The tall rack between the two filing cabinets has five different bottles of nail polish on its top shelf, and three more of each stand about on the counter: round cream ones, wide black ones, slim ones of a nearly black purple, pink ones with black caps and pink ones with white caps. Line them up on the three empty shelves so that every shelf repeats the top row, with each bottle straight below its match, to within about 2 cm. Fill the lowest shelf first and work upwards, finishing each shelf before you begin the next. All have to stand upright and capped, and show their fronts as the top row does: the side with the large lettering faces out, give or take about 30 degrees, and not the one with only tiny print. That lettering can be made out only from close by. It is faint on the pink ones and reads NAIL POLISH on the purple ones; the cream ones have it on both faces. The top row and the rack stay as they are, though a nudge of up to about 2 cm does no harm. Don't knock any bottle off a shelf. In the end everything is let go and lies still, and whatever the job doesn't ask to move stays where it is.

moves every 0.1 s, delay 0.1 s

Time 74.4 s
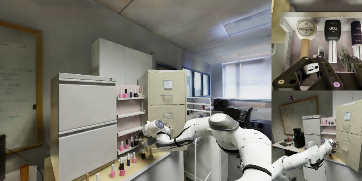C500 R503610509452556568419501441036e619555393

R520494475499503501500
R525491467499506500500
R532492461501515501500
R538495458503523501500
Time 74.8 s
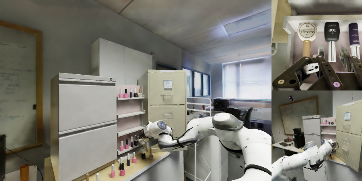C500 R506609505452554569418499443036e623553391

R542500457504532500510
R544502457506537500510
R544502457508540500507
R545501458510541500500
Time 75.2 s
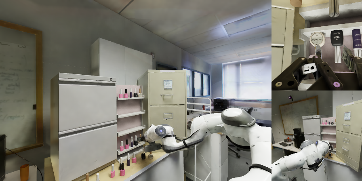C500 R515610497472551581405498468047e629546385

R545501461511540499500
R545500464512539498500
R539504472511534497500
R534509477509530497500
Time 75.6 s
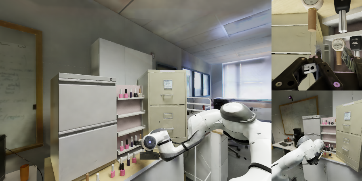C500 R525613488505544590400499507047e624539384

R526512485506521497500
R521513492504514498500
R517508495502508498500
R515502497501506498500
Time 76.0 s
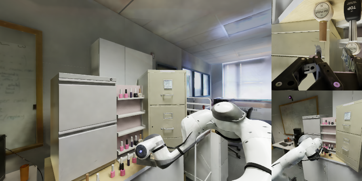C500 R530618484522539589403499525047e617539386

R511497497501504498500
R508495496501504498500
R507495495501503498500
R507496494501503498500
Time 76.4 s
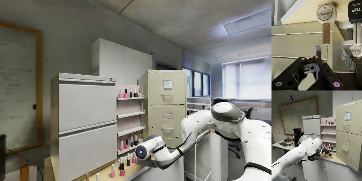C500 R532619485524539589403499526047e616539386

R506496494500503499500
R504497494
R503498495
R502499496
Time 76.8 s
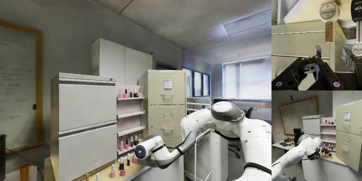C500 R533618484526538589404499529047e615538386

R502501497
R501502499
R501502500
R501502501
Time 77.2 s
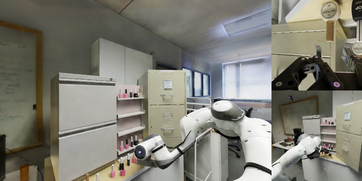C500 R533618484527538589404500529047e615536385

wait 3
R501511504
R502521507
R502530511
R498535513
R493527512
R489518511
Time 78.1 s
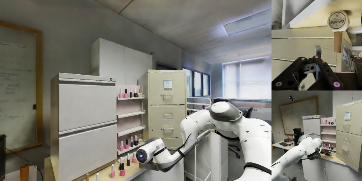C500 R537625485529538588405501531047e615538386

R487509509500497501500
R487504508501497501500
R487504507501497501460
R488504507501497501460
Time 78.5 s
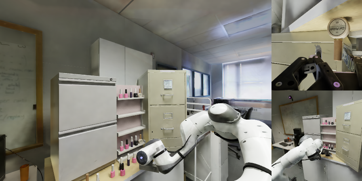C500 R537627485529538588405501531045e614540388

R490505506500498501460
R493505504500499501467
R496504503499499500476
R499503501499499500484
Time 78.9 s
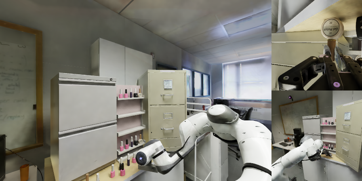C500 R535628487527537589404500529016e614542389

R501491500499499500484
R502480499499499499484
R503461500499497499490
R505442501499496499490
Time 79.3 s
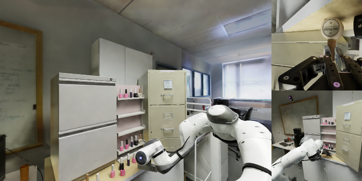C500 R533627488526537589404499528016e614542388

R503422505499493498490
R501409506499491497490
R493405509500488496490
R486406511500486496490
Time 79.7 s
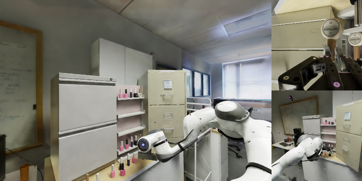C500 R531608491518539590402497521016e620537384

R480412516501485496490
R477417520500485496490
R478427523500486496490
R479436524500486497490
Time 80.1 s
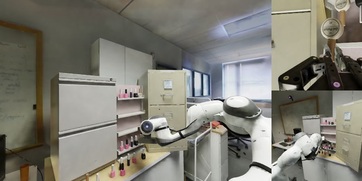C500 R523583498503538593400497505016e623531379

R481451526500488497490e497505505
R482464528499489498490
R483481530498492498490
R483494531498494499490
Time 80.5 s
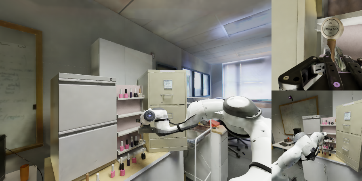C500 R518569505493536593400499492016e622532380

R487503529498496499490
R489504527498497499490
R493501523
R495497520
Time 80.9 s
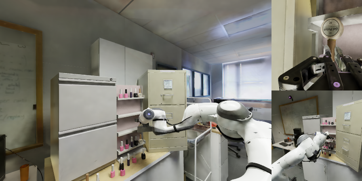C500 R514572513489538592401499488016e619538385

R498496513
R500496508
R501496504
R501496503
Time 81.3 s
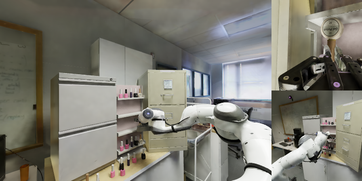C500 R513572517488538592401499488016e617540387

R502496502
R501496502
R501496501
R500496500
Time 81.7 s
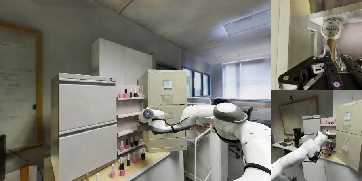C500 R513572517488538592401500487016e617540387

R500496499
R500497499
R500497499
R500498499
R500498498
R500498498
R501498498
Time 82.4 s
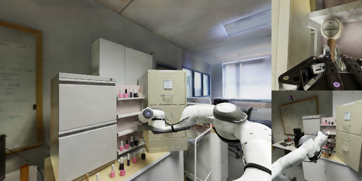C500 R513571518488538592401500487016e616540387

R501498499
R502499499
R502499499
R502499500
R502500500
R502500500
R502501500
R502501500
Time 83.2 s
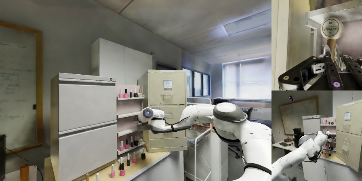C500 R513571517488538592401500487016e616540387

R502501500
R502501500
R502503500
R501505499
R501506499
R500507499
R500506499501500500531
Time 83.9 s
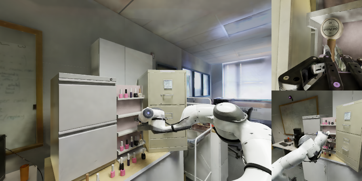C500 R514571518488538592401500487016e617540387

R499505498501500500531
R498504498501500501530
R498504498501500501520
R498504498501500501512
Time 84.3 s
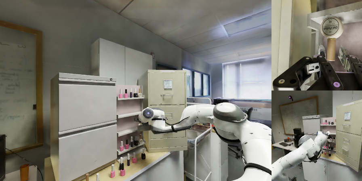C500 R514572518489539592401500488039e617540387

R498504498
R499502493
R501500489
R504498484
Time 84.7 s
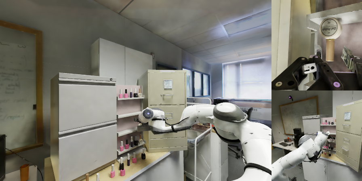C500 R513572517488538592401500487046e617540387

R506494480
R504495471497501500500
R500497462494501499500
R491507451485502498500
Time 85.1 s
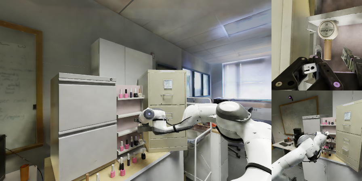C500 R513572512487539591401500486046e619538385

R483515443478503496500
R475522439474505495500
R470526439472506494500
R466530441472508495500
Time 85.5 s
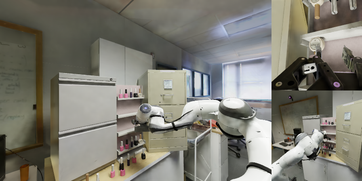C500 R508577497490557582401498490046e617533382

R463532443472509496500
R461531446472510498500
R460531447473512499500
R459533448474514501500
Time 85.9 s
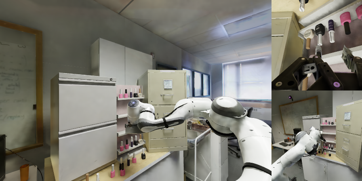C500 R498586478500576565400500500046e607532384

R458537448474516502500
R456540448475518504500
R455542447476519505500
R454544447477521505500
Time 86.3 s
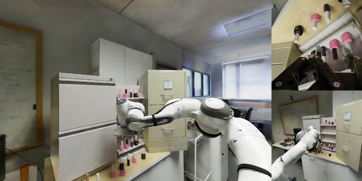C500 R487595463508588547401500516046e593534386

R453546446478522505500
R453547449481523505500
R454548452484523505500
R460547461487521503500
